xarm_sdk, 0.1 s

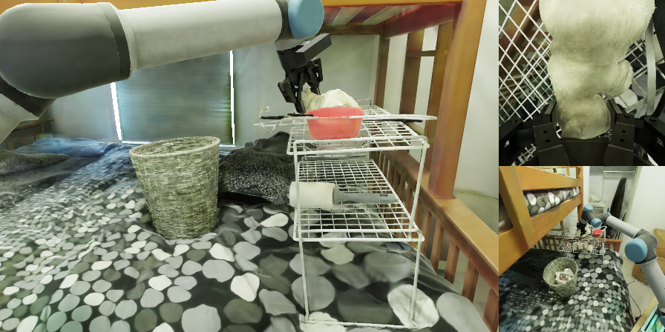R 888 136 403, 44 1 -90, -90 -1 -44, 52. Camera 232 -476 511, 58 76 -30, 79 -61 -1
arm.set_servo_cartesian([888.4, 135.7, 403.4, -154.0, 0.3, -89.0])
arm.set_gripper_position(523)

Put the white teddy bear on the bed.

arm.set_servo_cartesian([884.0, 135.9, 425.7, -154.0, 0.2, -89.0])
arm.set_gripper_position(120)
